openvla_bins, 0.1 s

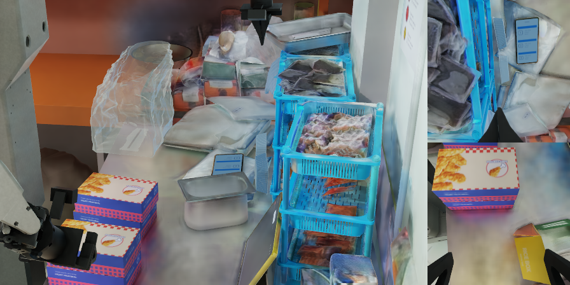R -268 208 1252, 18 35 92, 97 11 -23, 90. L 126 -265 1741, 5 92 39, -98 -3 19, 0. Camera 938, 0 -90 -44

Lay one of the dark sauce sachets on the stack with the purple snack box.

128 128 128 128 128 128 255 139 127 132 130 115 123 0
